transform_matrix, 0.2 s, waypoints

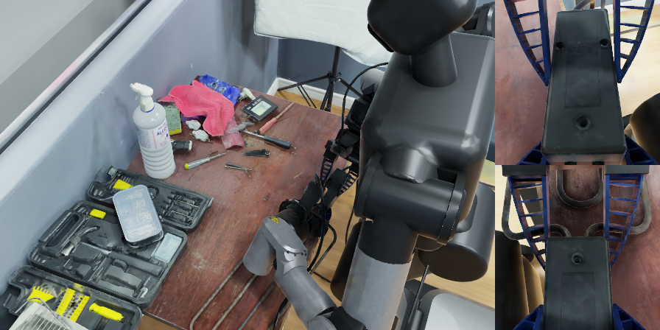R 154 -78 56, 15 66 -74, 97 -22 0, 45. L 166 -22 30, -19 -85 -50, -97 22 0, 45. Camera 22 746 1131, 26 -58 -77, -91 -41 0
right matrix: 0.167 0.975 0.148 0.154 0.720 -0.223 0.658 -0.078 0.674 -0.004 -0.739 0.056; gripper: 0.045
left matrix: -0.113 -0.974 -0.194 0.166 -0.483 0.225 -0.846 -0.022 0.868 -0.002 -0.496 0.030; gripper: 0.045

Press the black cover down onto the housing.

right matrix: 0.169 0.975 0.145 0.153 0.720 -0.223 0.657 -0.078 0.673 -0.007 -0.740 0.050; gripper: 0.031
left matrix: -0.114 -0.974 -0.195 0.166 -0.482 0.225 -0.847 -0.023 0.869 -0.002 -0.495 0.031; gripper: 0.030
